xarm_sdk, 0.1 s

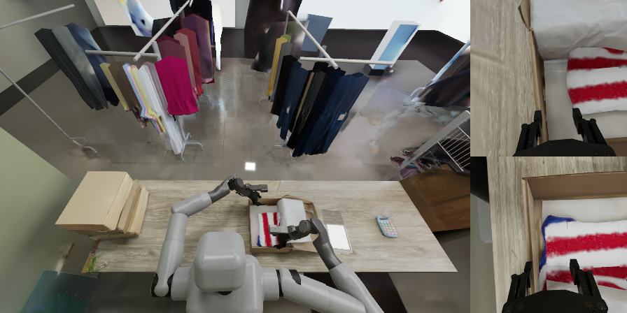R 213 -269 132, 0 46 -89, 100 -3 -1, 52. L 457 -203 132, -3 -64 -76, -100 4 1, 44. Camera -49 -28 1214, 63 -1 -78, 0 -100 1
right.set_servo_cartesian([213.4, -268.7, 131.8, -179.1, -27.5, 88.0])
right.set_gripper_position(616)
left.set_servo_cartesian([457.3, -203.3, 131.5, 179.2, -40.2, -91.5])
left.set_gripper_position(521)

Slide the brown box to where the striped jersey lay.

right.set_servo_cartesian([192.4, -277.5, 131.3, -179.7, -27.6, 88.2])
right.set_gripper_position(448)
left.set_servo_cartesian([481.4, -184.4, 131.5, 179.8, -40.2, -91.5])
left.set_gripper_position(441)
